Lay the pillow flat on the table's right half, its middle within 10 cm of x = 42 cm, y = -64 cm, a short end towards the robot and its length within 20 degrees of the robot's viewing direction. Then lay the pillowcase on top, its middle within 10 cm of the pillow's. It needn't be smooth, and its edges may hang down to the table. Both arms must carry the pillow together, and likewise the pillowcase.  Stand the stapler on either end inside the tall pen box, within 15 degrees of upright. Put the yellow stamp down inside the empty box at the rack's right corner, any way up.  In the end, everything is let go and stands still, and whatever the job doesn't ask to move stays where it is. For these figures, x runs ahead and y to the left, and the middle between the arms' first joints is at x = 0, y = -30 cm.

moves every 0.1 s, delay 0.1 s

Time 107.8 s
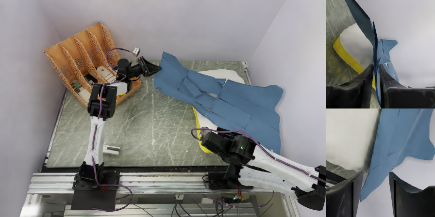C559 R580703333519569569518428567045 L501697436590493542509406466013

R498500497
R498501498
R500501499
hold
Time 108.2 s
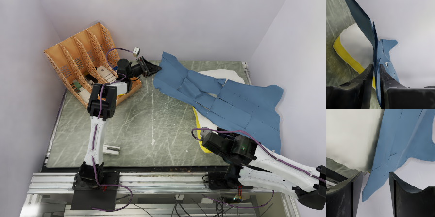C559 R580703332517571569520429568045 L501697436590493542509406466013

hold
hold
L500501500500500500540
L500501500500500500540
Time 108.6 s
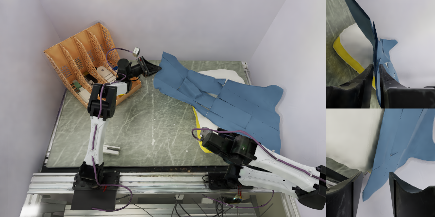C559 R580703332517571569520429568045 L501697436590493542509406466016

L500501500500500499540
L500501501500499499512
L500501501500499499508
hold
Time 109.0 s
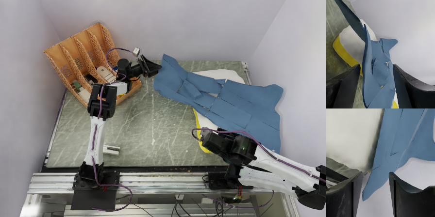C559 R580703332517571569520429568045 L501698435591493542509406466060

hold
hold
hold
R499491503501500502500 L496501499501501503500
